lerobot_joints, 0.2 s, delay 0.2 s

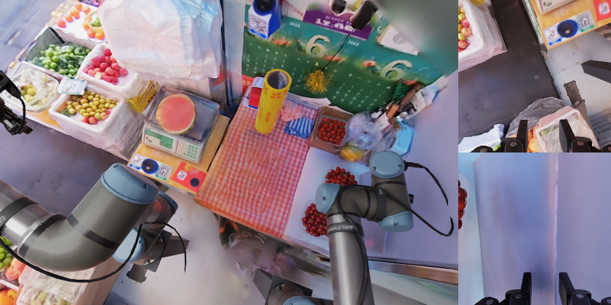R joints -77 -83 -111 -84 60 15, 442 -480 246, 1 -53 -85, 0 -85 53, 30. L joints -12 -84 -84 -101 91 100, 225 709 401, 1 0 -100, -39 -92 0, 33. Camera 127 -16 1126, 31 12 -94, 35 -94 0
{"right_j1.pos": -77.4, "right_j2.pos": -82.8, "right_j3.pos": -111.3, "right_j4.pos": -84.4, "right_j5.pos": 60.1, "right_j6.pos": 15.0, "right_grip.pos": 34, "left_j1.pos": -12.4, "left_j2.pos": -83.9, "left_j3.pos": -84.3, "left_j4.pos": -100.6, "left_j5.pos": 90.6, "left_j6.pos": 100.2, "left_grip.pos": 38}

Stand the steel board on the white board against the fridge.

{"right_j1.pos": -75.0, "right_j2.pos": -83.5, "right_j3.pos": -113.0, "right_j4.pos": -87.1, "right_j5.pos": 52.9, "right_j6.pos": 19.9, "right_grip.pos": 34, "left_j1.pos": -12.4, "left_j2.pos": -83.9, "left_j3.pos": -84.3, "left_j4.pos": -100.6, "left_j5.pos": 90.6, "left_j6.pos": 100.2, "left_grip.pos": 38}
